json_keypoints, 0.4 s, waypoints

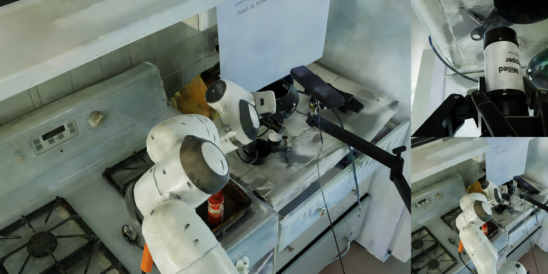R 503 -627 147, -5 -71 -70, 100 -7 -1, 47. Camera -201 274 1095, 57 -49 -66, -66 -75 -1
{"arm": {"points": [509.5, -542.0, 231.8, 469.9, -624.9, 147.7, 536.4, -629.2, 147.1]}}

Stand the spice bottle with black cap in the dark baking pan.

{"arm": {"points": [508.0, -358.2, 260.1, 491.3, -441.1, 173.9, 517.6, -442.0, 173.7]}}
